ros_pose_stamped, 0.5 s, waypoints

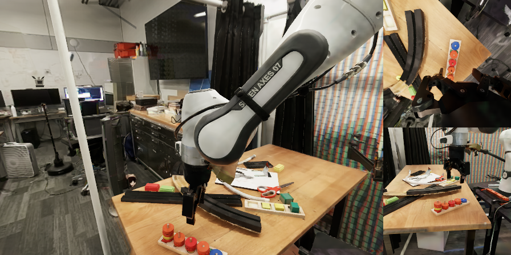R 450 135 142, 3 1 -100, -43 90 0, 82. Camera 134 462 512, 68 -68 -25, -71 -70 -2
pose: {position: {x: 0.4504, y: 0.1346, z: 0.1425}, orientation: {x: -0.220, y: 0.975, z: 0.001, w: 0.015}}
gripper: {position: 0.0816}

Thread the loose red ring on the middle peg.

pose: {position: {x: 0.4484, y: 0.1343, z: 0.1405}, orientation: {x: -0.220, y: 0.976, z: -0.001, w: 0.005}}
gripper: {position: 0.0812}
